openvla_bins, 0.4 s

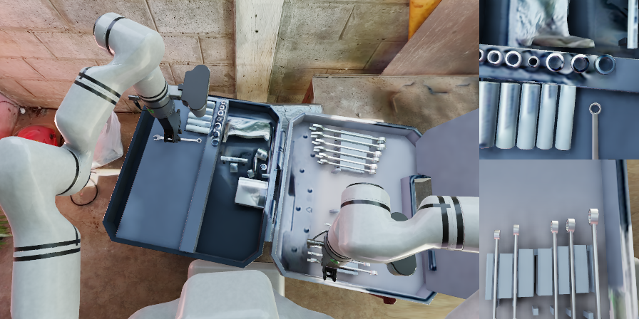R 198 239 599, 12 51 85, -17 86 -49, 4. L -165 -66 685, -1 31 95, -8 95 -31, 17. Camera 705, 1 -33 -94

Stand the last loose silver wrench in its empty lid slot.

128 128 128 128 128 128 0 128 128 129 128 128 128 67
